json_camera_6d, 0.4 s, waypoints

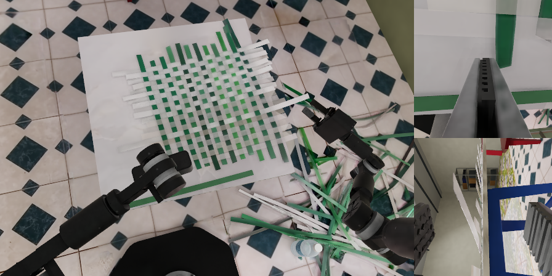R 358 -105 1126, -75 -65 11, -14 33 94, 56. L -108 110 934, 3 27 96, 95 -32 6, 0. Camera 969, 14 -33 -93
{"right": {"position": [0.358, -0.105, 1.126], "rotation": [0.647, -0.686, 0.334, -0.139, 0.325, 0.935], "gripper": 0.056}, "left": {"position": [-0.108, 0.110, 0.934], "rotation": [-0.324, -0.909, 0.262, 0.946, -0.319, 0.064], "gripper": 0.000}}

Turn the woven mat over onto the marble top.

{"right": {"position": [0.340, -0.123, 1.128], "rotation": [0.641, -0.687, 0.342, -0.140, 0.333, 0.932], "gripper": 0.048}, "left": {"position": [-0.108, 0.113, 0.944], "rotation": [-0.322, -0.909, 0.263, 0.946, -0.317, 0.062], "gripper": 0.000}}
